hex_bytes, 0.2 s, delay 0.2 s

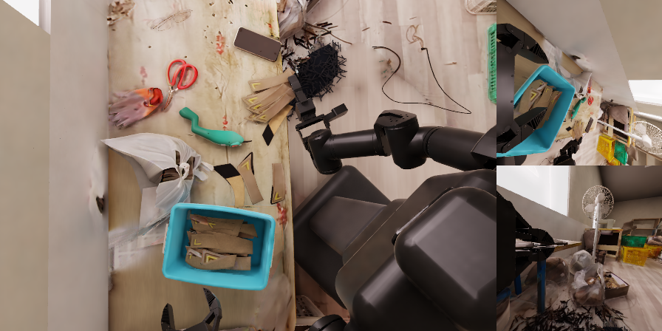R 149 1176 348, -35 15 92, 12 99 -11, 5. L -161 897 -284, -32 59 74, 92 0 40, 94. Camera 1190, 0 100 4, 100 0 0

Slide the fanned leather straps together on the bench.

86F8098078008067FAFFF800800800800800800000
